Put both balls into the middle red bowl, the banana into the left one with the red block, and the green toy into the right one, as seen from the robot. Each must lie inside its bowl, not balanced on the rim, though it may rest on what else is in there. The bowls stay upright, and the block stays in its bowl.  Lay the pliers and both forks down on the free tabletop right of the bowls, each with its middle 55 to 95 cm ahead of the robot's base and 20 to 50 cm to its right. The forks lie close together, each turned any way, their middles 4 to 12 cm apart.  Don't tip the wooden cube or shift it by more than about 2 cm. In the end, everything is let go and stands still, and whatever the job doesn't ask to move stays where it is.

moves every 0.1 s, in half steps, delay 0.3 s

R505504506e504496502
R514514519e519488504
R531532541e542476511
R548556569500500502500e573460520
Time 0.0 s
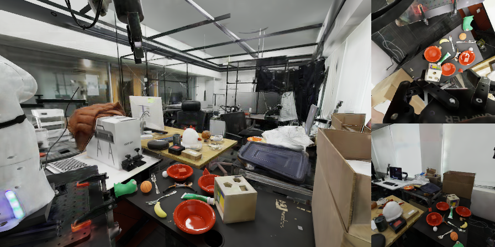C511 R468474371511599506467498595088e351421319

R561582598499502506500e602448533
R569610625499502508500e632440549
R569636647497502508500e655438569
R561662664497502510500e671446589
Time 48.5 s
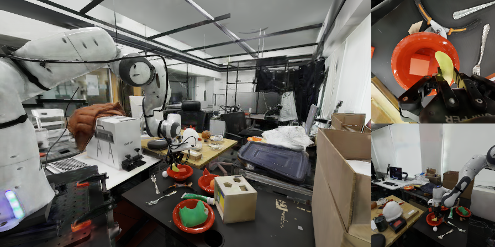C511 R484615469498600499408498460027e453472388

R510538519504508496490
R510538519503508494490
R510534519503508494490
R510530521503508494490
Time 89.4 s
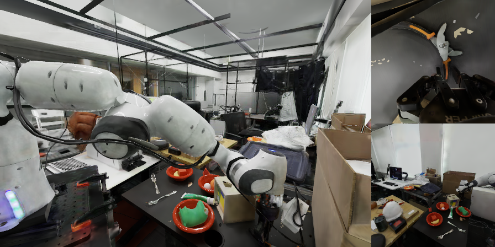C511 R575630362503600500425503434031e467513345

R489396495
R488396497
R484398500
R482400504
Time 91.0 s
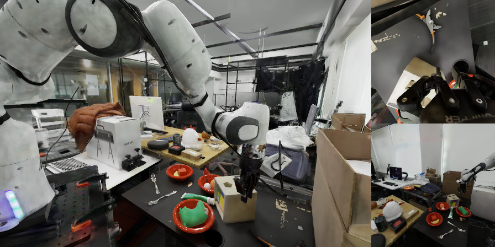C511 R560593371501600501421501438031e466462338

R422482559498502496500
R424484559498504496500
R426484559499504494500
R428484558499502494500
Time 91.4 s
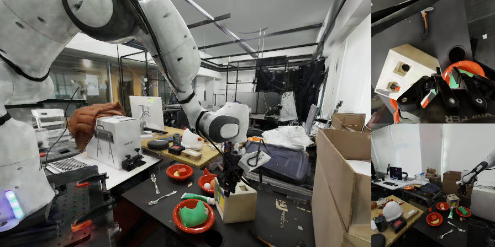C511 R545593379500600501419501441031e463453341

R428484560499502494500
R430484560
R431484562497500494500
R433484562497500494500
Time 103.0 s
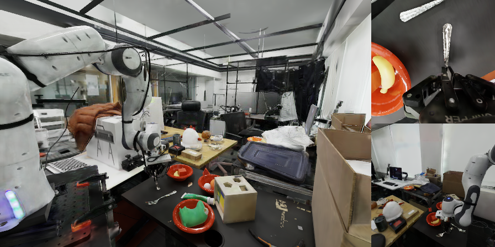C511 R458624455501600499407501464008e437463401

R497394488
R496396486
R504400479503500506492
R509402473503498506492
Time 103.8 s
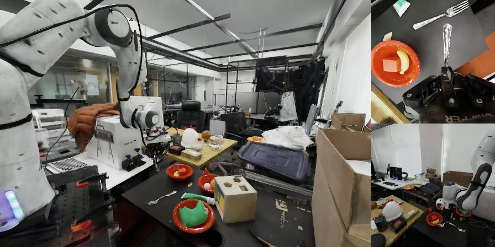C511 R459595454502600499406501465008e433441388

R552474428502490504492
R554484429504490504492
R555490431504490504492
R555492437504490504492
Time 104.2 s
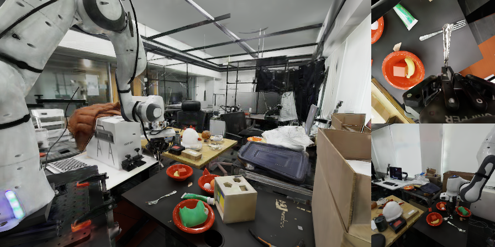C511 R466587444502600498407501463008e434434380

R556494439506490503492
R558492441506488503492
R560492441508488503492
R562492441508488501492
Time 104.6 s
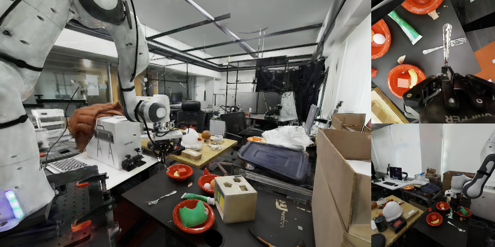C511 R474587432501600497408500461008e436432373

R562492441508490501492
R562494441508490501492
R562494443508490501492
R562494443508488501492
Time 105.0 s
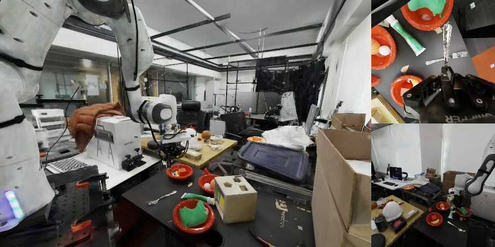C511 R483587420500600497410499457008e440431367

R564494442506488501492
R566494442506488499492
R568494444506490499492
R572494443506490499492
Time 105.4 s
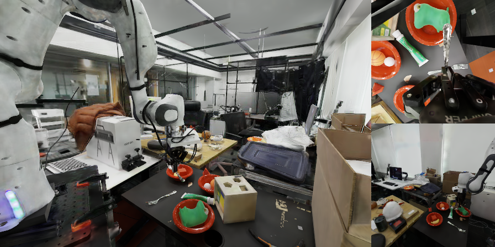C511 R492586409500600497411499455008e442431361

R576496445506488501492
R578496445506488501492
R583500448506488501492
R583504450506490501492
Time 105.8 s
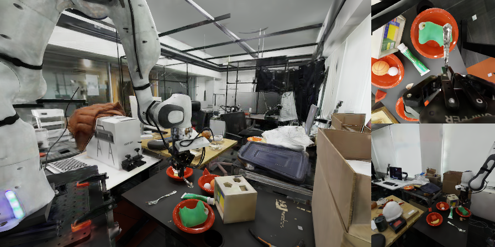C511 R500586398500600497412499452008e444431355

R585508454506490501492
R588512458508490503492
R590514460508488503492
R592516461508490503492
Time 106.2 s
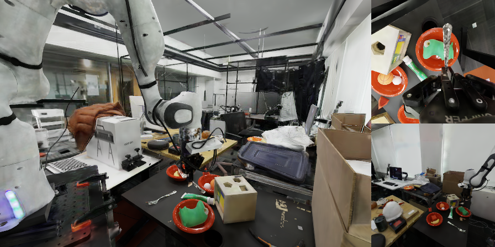C511 R509584387501600497414499449008e446431349

R596516463508490503492
R597516465508490503492
R599516467510490501492
R601518466510490501492
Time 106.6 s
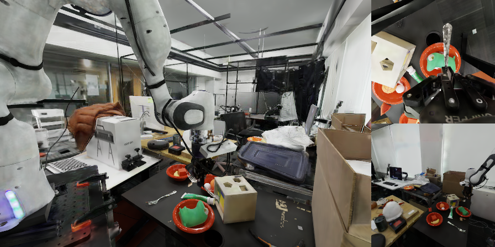C511 R520584378501600496416498446008e449434345

R603518466510490501492
R605518468510490503492
R607518470510490503492
R607520472510490503492
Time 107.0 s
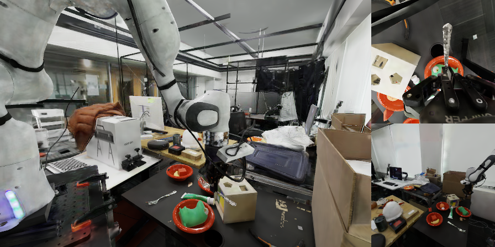C511 R530583371501600496417498444008e452437341

R609524471510490501492
R609528471510490501492
R606542472510490501492
R602554472510490501492
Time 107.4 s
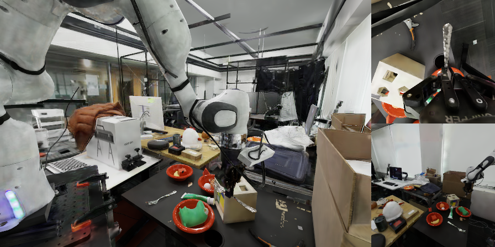C511 R543583362500600495419497441008e457444338

R588578478512492501492
R577596483512494501492
R559612491510494501492
R546618497508496499492
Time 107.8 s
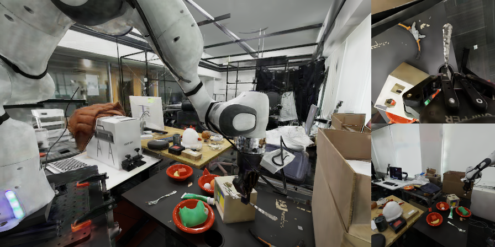C511 R553585357500600495421497438008e461450336

R536620500508496499492
R534620500506496497492
R534618500506494495492
R536616500505494493492
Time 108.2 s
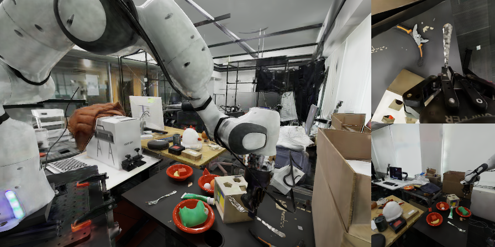C511 R559598355498600498422497438008e467464334

R534590500503494494492
R534582498503494492492
R534574498503494492492
R532560496503494492492
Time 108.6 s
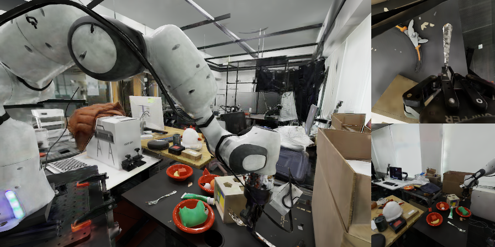C511 R559610355496600498422496438008e469474335

R530558497503494492492
R530556495503494494492
R528548495503494494492
R528546495501496494492
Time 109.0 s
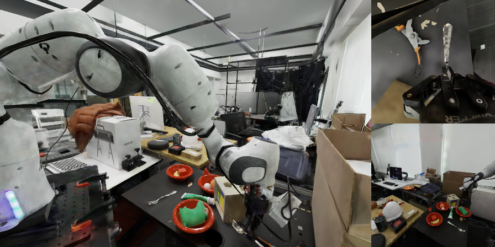C511 R560620356497600499422497438008e470482336

R524544495501496494492
R522544496501494494492
R522540496501494494492
R521542494503496494492
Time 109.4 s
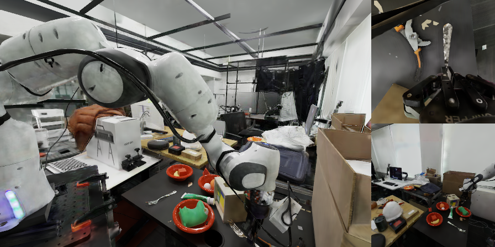C511 R560623356497600499422497438008e471487336

R521542494503496494492
R521540492503494494492
R519536494501494494492
R519530494501494494492
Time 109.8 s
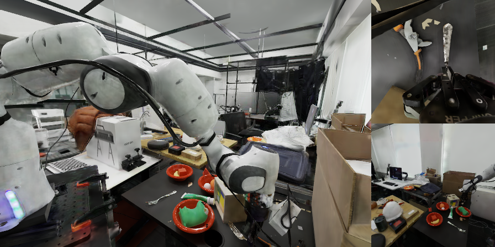C511 R561626356497600499422497438008e471489337

R519526494501494494492
R519524494501494494492
R519522494503496494516
R517522494503496494516
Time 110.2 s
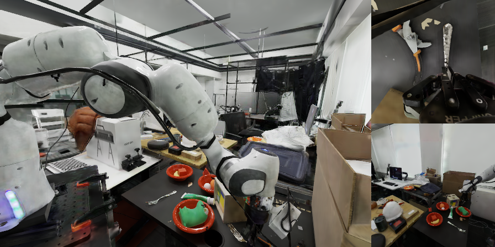C511 R561628356497600499422497438008e471491337

R515522494503496494515
R512518497502498496507
R508510499
R504502502
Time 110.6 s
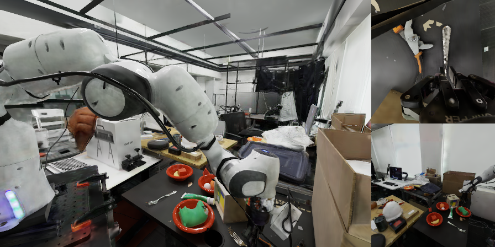C511 R562629355498600499423498437021e471493337

R502496502
R500494504
R498494504
R496496504
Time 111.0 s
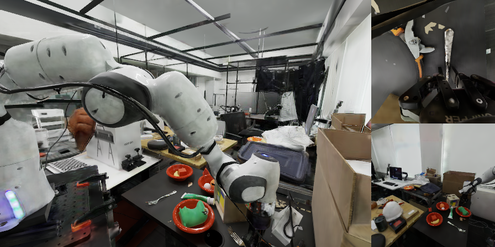C511 R563632355500600499423500436024e471496337

R494496503
R494496501
R494496501
R494496501
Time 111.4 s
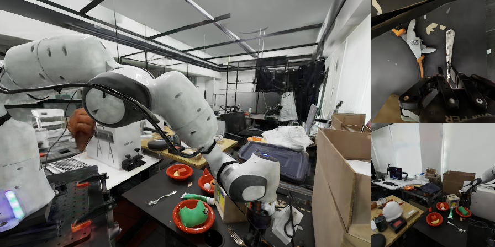C511 R564631355501600499423500436024e471496337

R494496501
R494496499
R494496499
R496496498
R496496498
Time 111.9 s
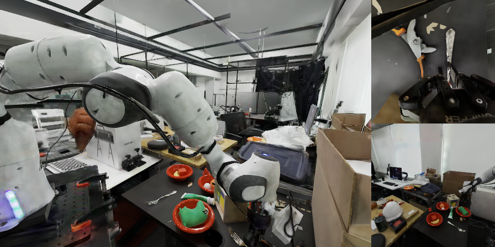C511 R564631355501600500423500436024e471496337

R496496498
R496496498
R496498498
R498498498
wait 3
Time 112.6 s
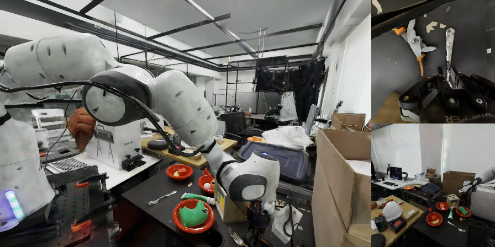C511 R563631355500600500423500436024e471495337

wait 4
R500482500
R500464500
R500436500
R498414500
R492400503
R487394506
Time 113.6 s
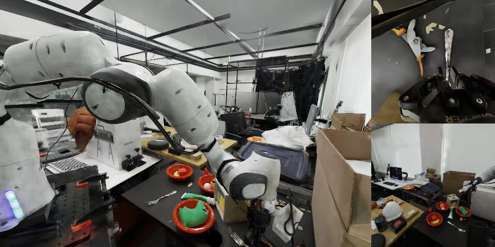C511 R563630355500600500423500436024e471494337

R471396513502508502500
R460400521502512502500
R441414529502520504500
R426424539502524502500
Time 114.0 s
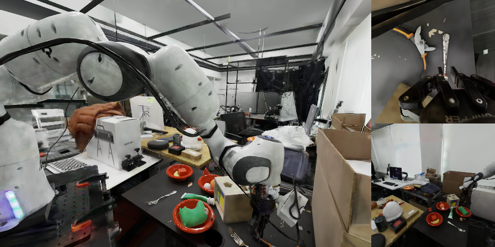C511 R565616354501600499423500436024e470482336

R415444546502530500500
R409460551502534498500
R405476553502538498500
R406486555502538496500
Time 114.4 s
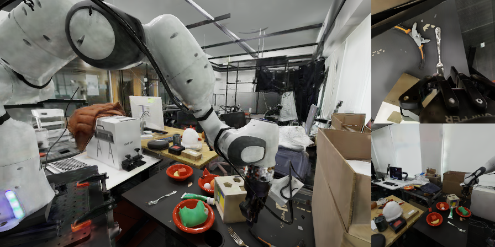C511 R560605356499600499419499441024e468469336

R409490553500538496500
R411490550499538494500
R415488550497540494500
R417486550499540494500
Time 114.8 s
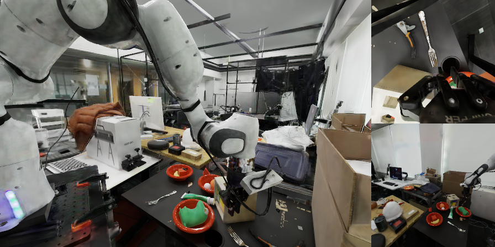C511 R545601364497600500409498459024e464457338

R417486552499540494500
R419486551499538494500
R419486551499538494500
R422486553499538494500
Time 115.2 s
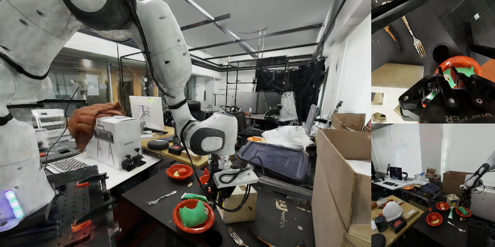C511 R531601371497600500403497477024e461450343

R424488555499538492500
R424488557499538492500
R426490559499538494505
R427490563499538494505
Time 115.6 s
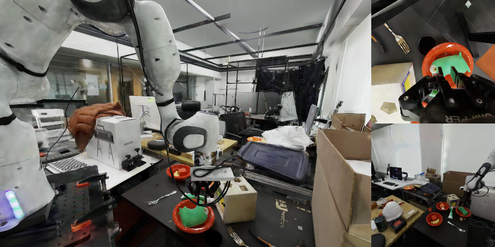C511 R517601378497600500400497497024e457445349

R431492564499538494500
R433496568501538492500
R436498572501538492500
R438502573501538494500
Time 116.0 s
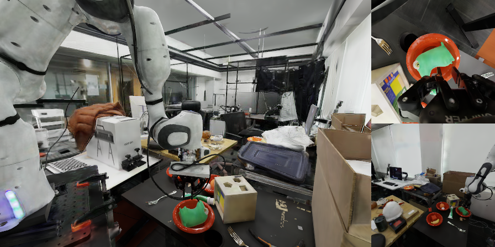C511 R504601385497600499401497517029e452441357

R440504577501538494500
R445506579501538494500
R449508582501538494500
R449512584501538494500
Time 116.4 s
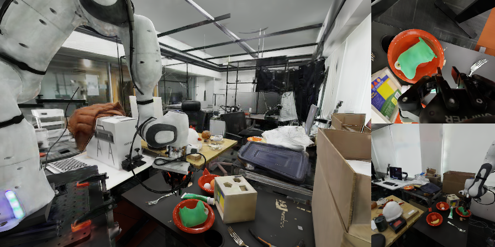C511 R492602394497600499407498536029e448439366

R454516588501538494500
R457522585501536494500
R474522569501526494500
R483524562501522494500
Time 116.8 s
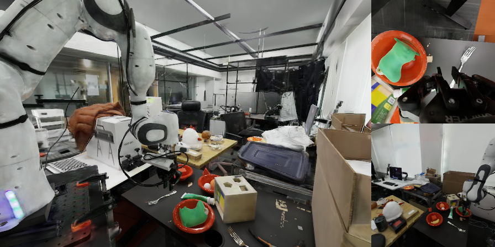C511 R482603404497600499416498554029e443439375

R490526555501520494500
R494526555501520494500
R496528555501516494500
R504524550501510494500
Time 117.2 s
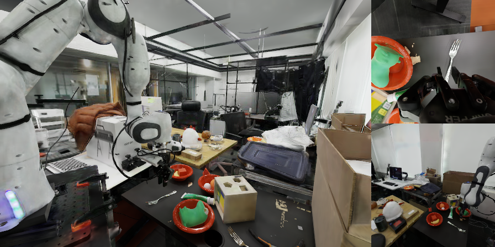C511 R476604411497600499424498565029e439440381

R507524547503508494500
R509524543503508494500
R509524543504508496500
R507524543504508496500
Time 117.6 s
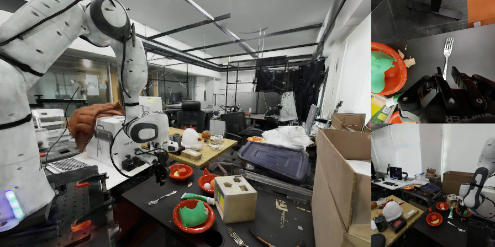C511 R472606416498600499430499572029e436441386

R505524546504506496500
R503522548502506496500
R505522544502504496500
R508520539
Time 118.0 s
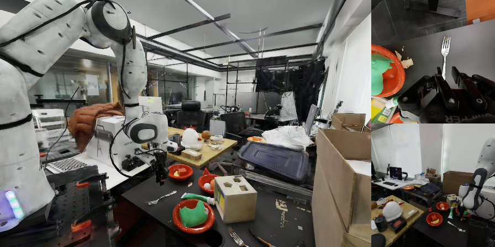C511 R471607417498600499434499575029e436442387

R512518533
R513518529
R513516527
R513516527
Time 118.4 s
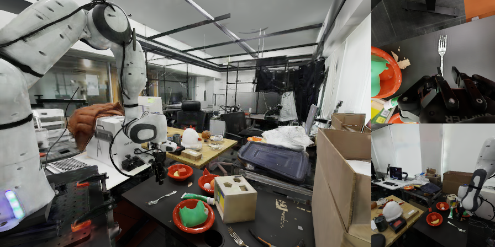C511 R470607420498600499436500576029e435442389

R511516525
R508514517
R505510509
R502504502
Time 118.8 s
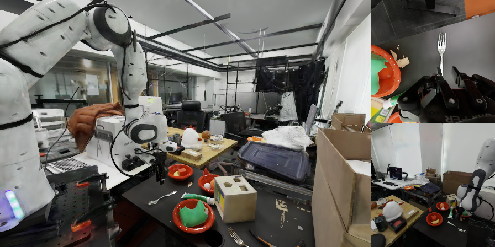C511 R471608421499600499436500577029e435443390

hold
R500494496
R500494498
R498494498
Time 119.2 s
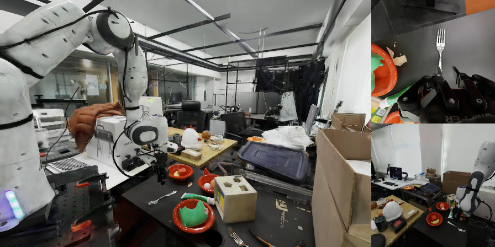C511 R472610423500600500436500576029e435446391

R498494498
R498494498
R498494498
R498494498
R498494498
R498518498
R500542498
R500568498
R502586500
R505582506
R505578509
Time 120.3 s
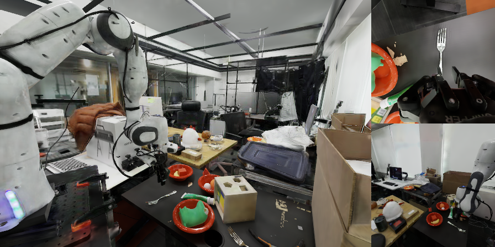C511 R472610423500600500436500577029e435446392

R508570513
R508558513
R508552513
R505548511
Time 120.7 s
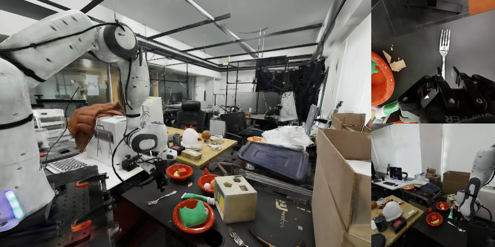C511 R471620422500600498436502576029e438454395

R503540512
R503538510
R503538510
R503536510
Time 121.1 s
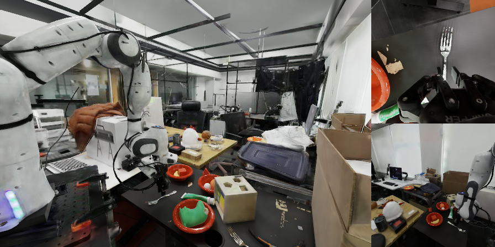C511 R472624422500600498436502577029e440458396

R503536508
R501538508
R501534508
R501528508
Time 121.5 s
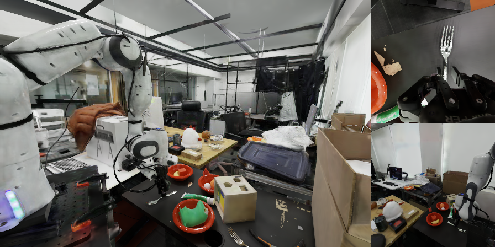C511 R472626422500600498436502577029e440460397

R501524508
R501522508
R501520508
R501520508
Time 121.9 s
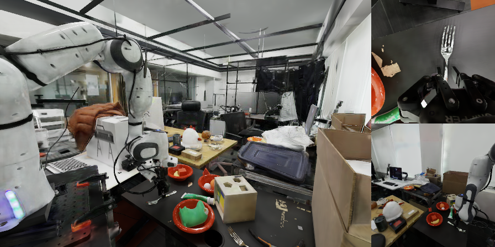C511 R472629422500600498436502577029e441462397

R501518506
R502514504
R502508502
hold
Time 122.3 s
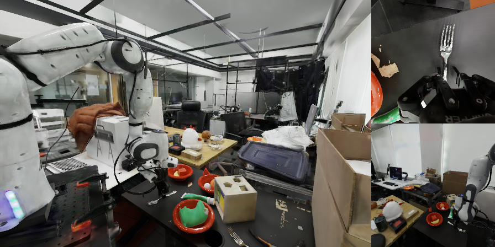C511 R472629423500600499436501577029e442463397

hold
R498496500
R498496500
R498496498
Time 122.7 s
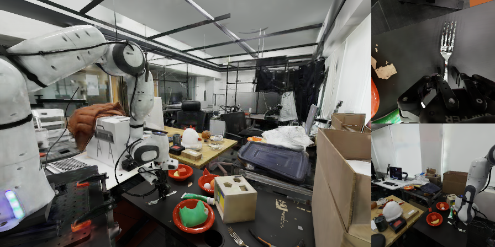C511 R472632423500600500436500577029e443466397

R500496498
R500496498
R500496498
R500496498
R500496498
R500496498500500500471
R500496498500500500471
R500496498500500500474
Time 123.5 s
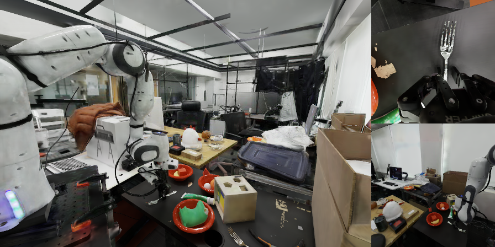C511 R472632424500600500435500576029e443466397

R500496498500500500483
R500496498500500500493
R500496498500502500493
R498496498500502500493
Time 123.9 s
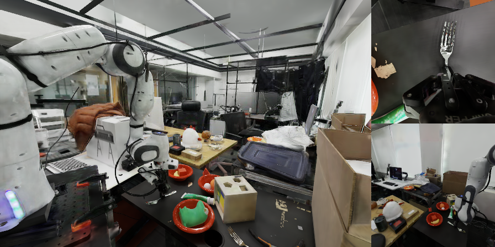C511 R472632424500600500435500576007e443466397

R498496496
R498498496
hold
hold
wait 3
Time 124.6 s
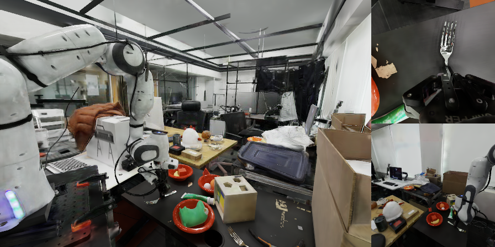C511 R472631423500600500435500576007e443465396

hold
R500482502
R498464502
R498436502
R498414500
R496400496
R493394491
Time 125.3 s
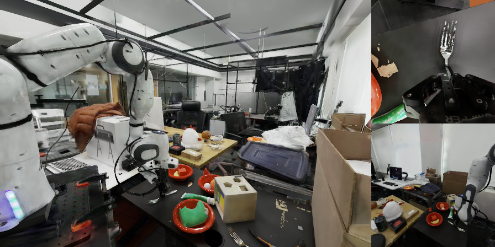C511 R473630423500600500436500577007e443464396

R500394480496502502493
R506398467496506502493
R519412452496512502493
R527424441496518502493
